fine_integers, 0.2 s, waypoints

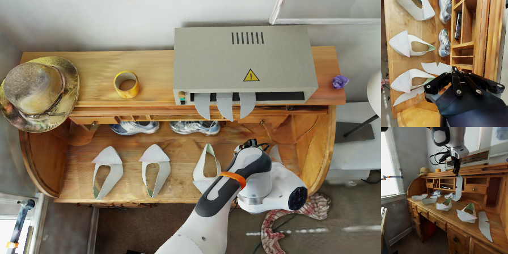R 622 -277 482, 56 34 -76, 76 14 63, 3. Camera 335 -145 1435, 34 8 -94, 16 -99 -2
62244,-27660,48179,16533,21728,9492,338

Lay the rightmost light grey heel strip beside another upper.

64994,-26512,44819,16764,21580,9549,37
